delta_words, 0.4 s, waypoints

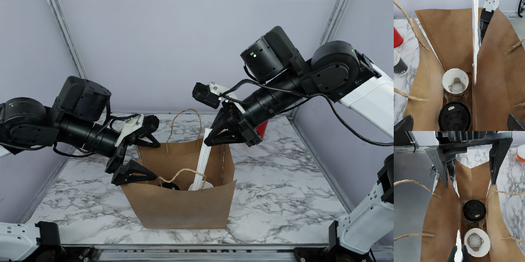R 33 266 289, -75 65 -9, -5 8 100, 5. L -97 337 297, 81 58 8, 8 4 -100, 94. Camera 647, 1 64 77, 100 -2 0

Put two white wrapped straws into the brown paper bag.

R left 59 down 111 away 8 tipnear 1 tipright 9 close 2 L left 4 down 7 tipnear 2 ccw 1 tipleft 1 open 1
